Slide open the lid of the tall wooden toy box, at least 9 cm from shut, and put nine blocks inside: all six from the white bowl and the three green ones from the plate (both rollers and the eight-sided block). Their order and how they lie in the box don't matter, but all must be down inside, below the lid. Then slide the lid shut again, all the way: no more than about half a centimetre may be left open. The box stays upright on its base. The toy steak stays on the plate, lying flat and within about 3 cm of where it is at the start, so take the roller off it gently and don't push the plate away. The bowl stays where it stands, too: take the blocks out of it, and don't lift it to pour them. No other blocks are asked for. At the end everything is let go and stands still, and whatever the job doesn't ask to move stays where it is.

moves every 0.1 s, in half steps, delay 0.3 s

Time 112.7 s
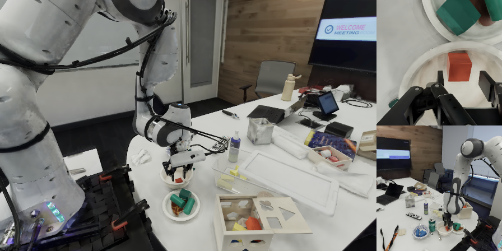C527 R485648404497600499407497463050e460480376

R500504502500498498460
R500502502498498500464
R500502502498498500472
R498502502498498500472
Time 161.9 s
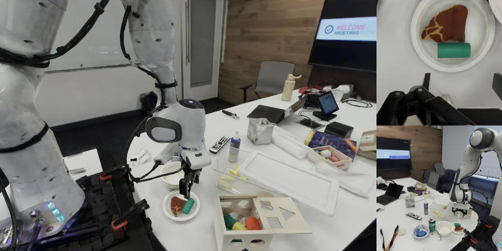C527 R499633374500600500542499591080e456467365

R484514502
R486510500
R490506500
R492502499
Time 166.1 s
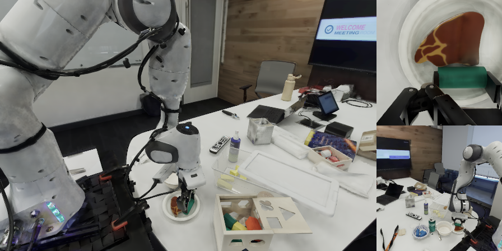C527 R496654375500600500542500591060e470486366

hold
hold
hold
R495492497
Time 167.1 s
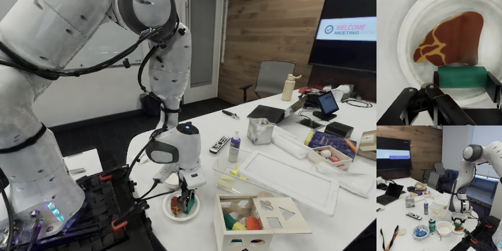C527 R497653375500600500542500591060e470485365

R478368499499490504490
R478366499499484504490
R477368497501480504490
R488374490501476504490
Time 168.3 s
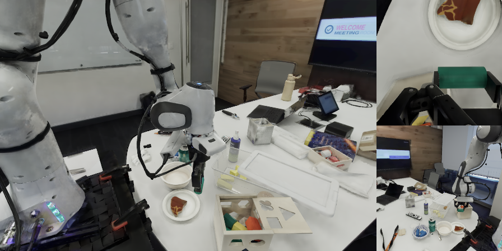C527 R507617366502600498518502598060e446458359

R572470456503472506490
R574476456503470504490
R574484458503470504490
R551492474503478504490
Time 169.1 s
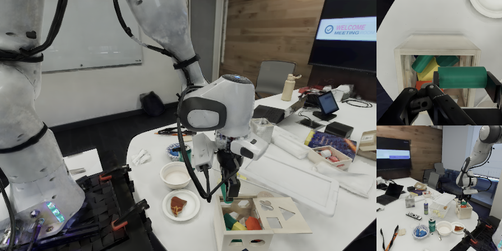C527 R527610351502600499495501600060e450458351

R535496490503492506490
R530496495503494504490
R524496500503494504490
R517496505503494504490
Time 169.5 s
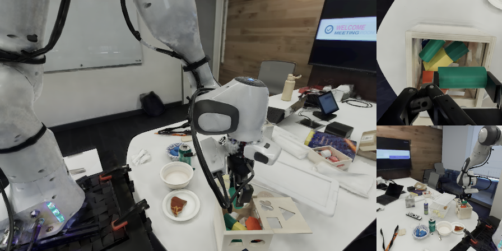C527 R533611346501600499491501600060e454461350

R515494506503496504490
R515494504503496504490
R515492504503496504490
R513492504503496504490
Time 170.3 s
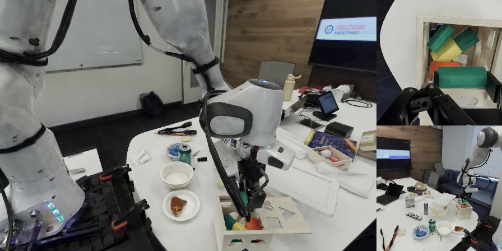C527 R538611343501600498491502600060e457463349

R500492514505496503490
R500492514
R500494510
R499494506
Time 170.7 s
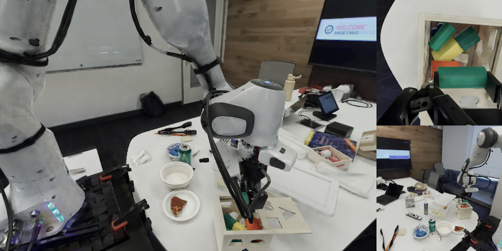C527 R539611343501600499490501599060e457463349

R497496505
R496496503
R496496503
R496496503
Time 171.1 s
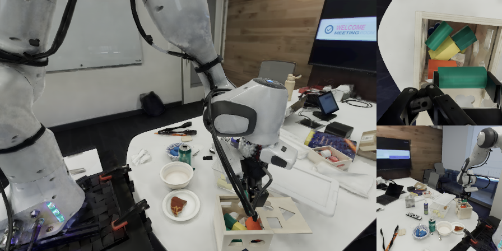C527 R539611344500600499488501599060e457463349

R496496503
R496496501
R496496501
R496498501
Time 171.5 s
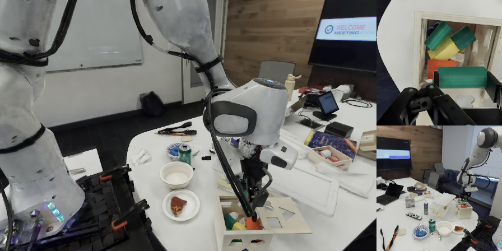C527 R539611345500600500489500599060e457463349

R496500499
R496500499
R496500499
hold
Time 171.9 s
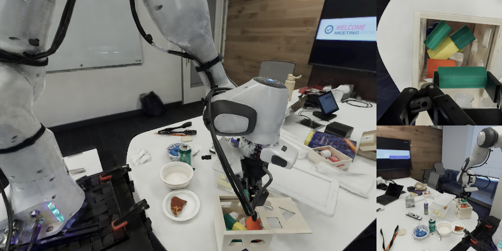C527 R539610345500600500489500599060e457463349

hold
hold
hold
hold
R497506496497484507490
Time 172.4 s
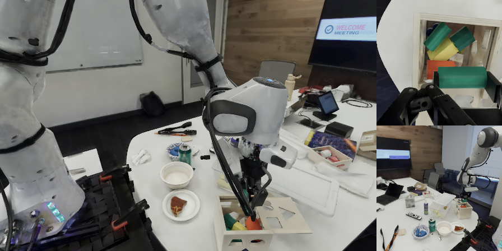C527 R538610345500600500489500599060e456463349

R495510493494470513490
R494512491491458518490
R500514488487452520490
R508516485487450520490
R512522484485448523490
R513526482485448523490
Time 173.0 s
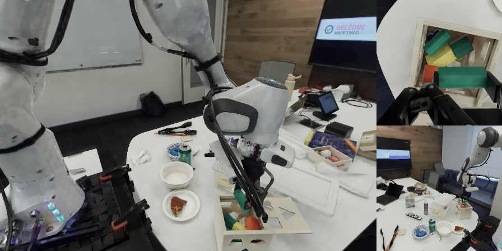C527 R535610345493600499472499596060e457463349

R515530481483446523490
R516532483483446523490
R516532485483446523490
R514542484485454519490
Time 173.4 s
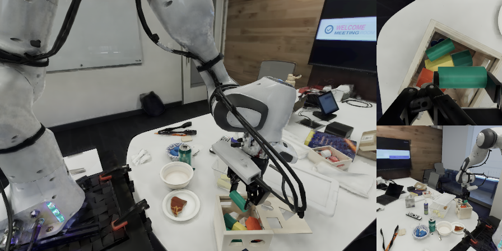C527 R533611344483598492449499586060e458465350

R511554480486460514490
R511574482487474510490
R514588486489484506490
R519588489490490504490
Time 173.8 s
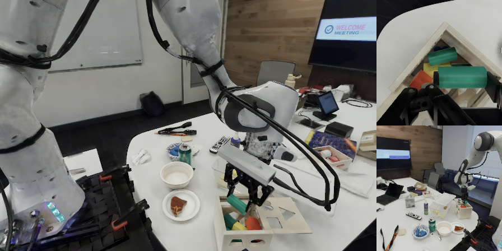C527 R532613343478596484432496573060e461468351

R523582490492492499490
R527560492493494497490
R527540492495496497490
R527526494495496497490
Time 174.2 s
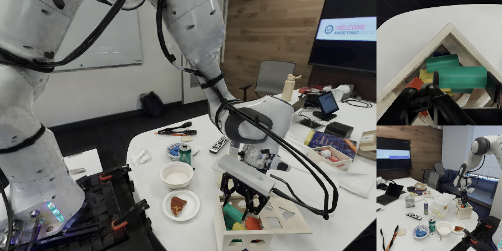C527 R530622341474595481427494568060e466473353

R527518494495496495490
R525518494495496495490
R523518494495496497490
R519528493495498497490
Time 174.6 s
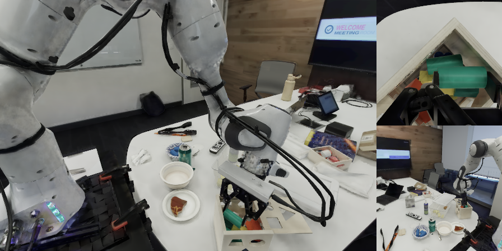C527 R530626341474594480427494568060e468476354

R514534496
R508536497
R504530497
R504520499498502498514
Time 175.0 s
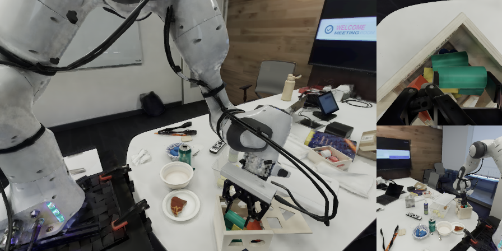C527 R533629341476595478425496566060e469478354

R504510499498502498509
R504502499498502498508
R504500499
hold
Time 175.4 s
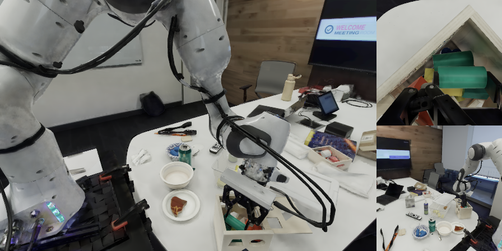C527 R533632340476594478425496566066e471481354

hold
hold
hold
hold
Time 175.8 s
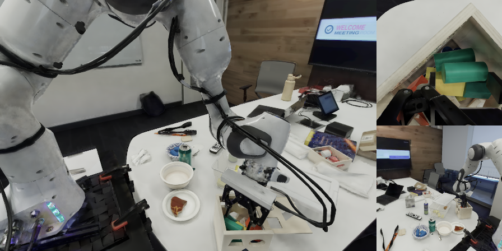C527 R533632340476594478425497566068e471481354

hold
hold
R496486501
R490470500
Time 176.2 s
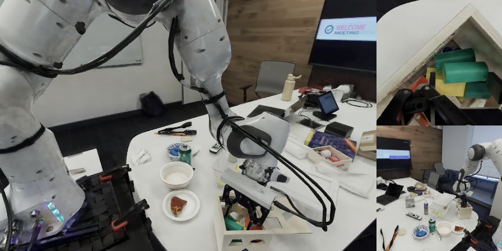C527 R533632340476594477426497567068e471481354

R490444500
R488418500
R494398501504500497460
R496386501508502497460
R513394504515500490460
R527408506522500484460
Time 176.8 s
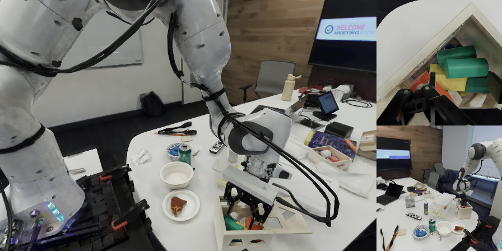C527 R536627341478595478425499566064e469478353

R538436508525498482460
R541460514527500480466
R535480515525498482476
R527490516522498486486
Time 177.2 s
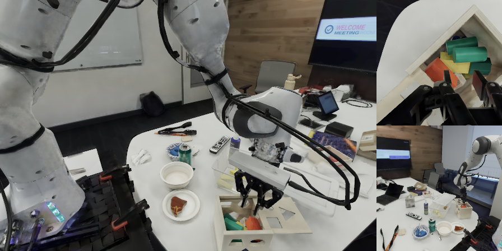C527 R543614341486598483426501567024e465472350

R519492517519498489500
R517492518517498491500
R515494516515498492500
R510494515513498494500
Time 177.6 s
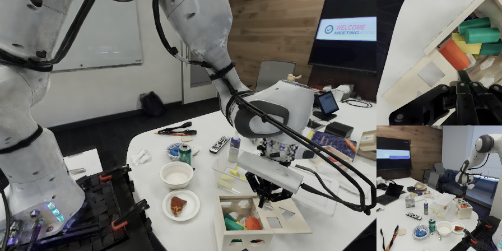C527 R550612341494599491426502567000e465470346

R510496513510498496500
R512496512510498498500
R516496512508498499500
R516498512508498499500
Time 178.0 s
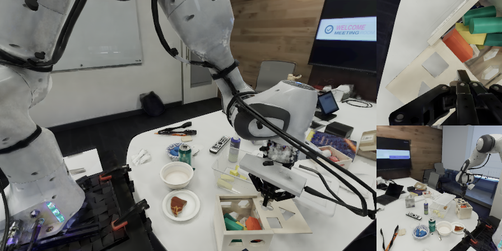C527 R553612342499600496426502568000e465470344

R510500511506498499500
R504502510506498501500
R500504510506496501500
R500502510506498501500
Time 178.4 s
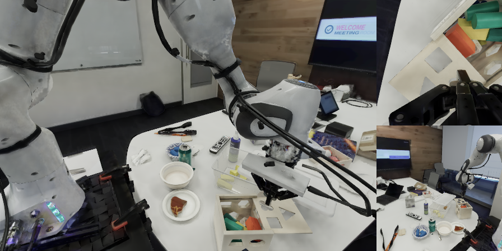C527 R555611343500600497426502568000e465471343

R500502510506498501500
R501502506
R501500504
hold
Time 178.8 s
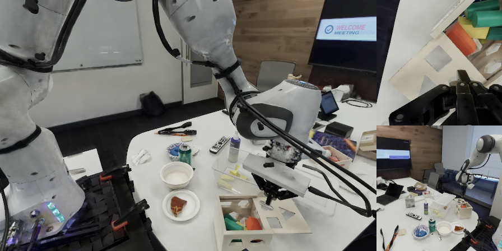C527 R555611343500600499426501567000e466471343

hold
hold
hold
R498506500
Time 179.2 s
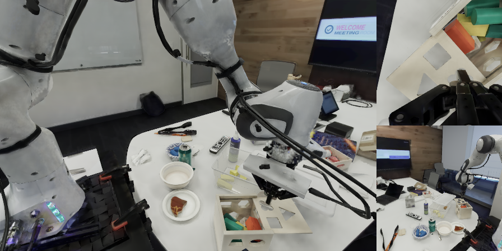C527 R556611344500600500426500567000e466471343

R500512500
R502512500
R504514499
R506516501
R506514501
R506516501
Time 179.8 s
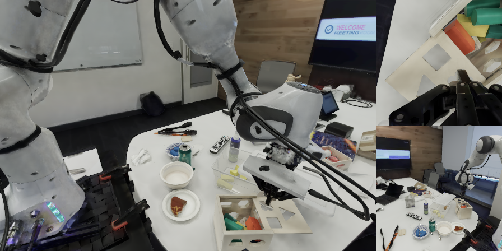C527 R556613344500600500426500567000e466472344

R508516501
R508514501
R508516501
R510516500
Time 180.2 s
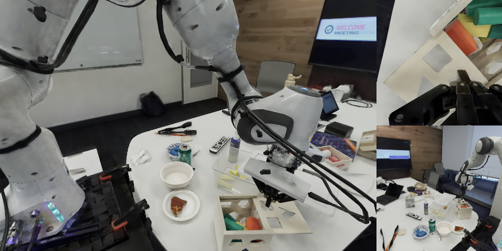C527 R556615344499600500426499567000e468473344

R510514500
R508514501
R508514501
R506516501
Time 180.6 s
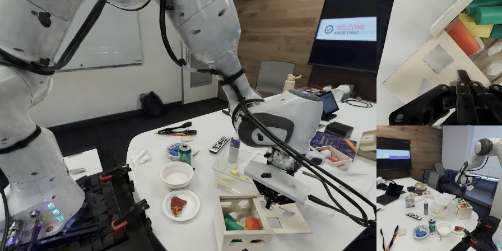C527 R557617344499600500426499567000e469475344

R506516501
R506514499
R508508499
R508504499
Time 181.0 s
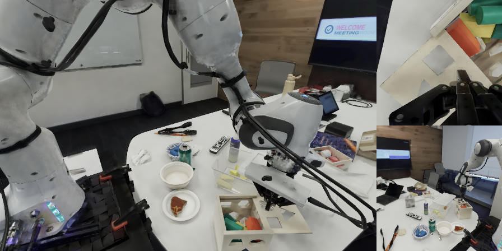C527 R557619344498600500426499567000e470476344

R508502499
R508502501
R506502501
R504508499
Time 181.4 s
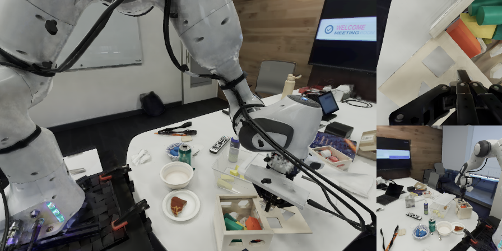C527 R557620344498600500426499567000e470477344

R502514500
R500514498
R500514500
R500514500
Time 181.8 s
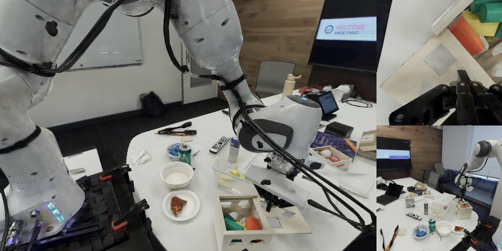C527 R558621344499600500426500567000e471478344

R502514500
R502514500
R502514500
R502514502
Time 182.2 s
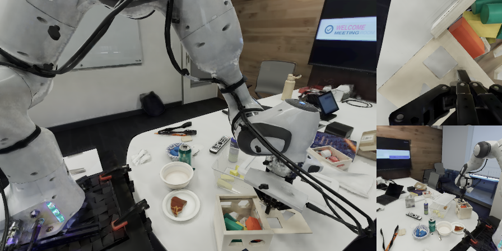C527 R557622344499600500426500567000e471479344

R502514502
R502514502
R502518500
R502522500
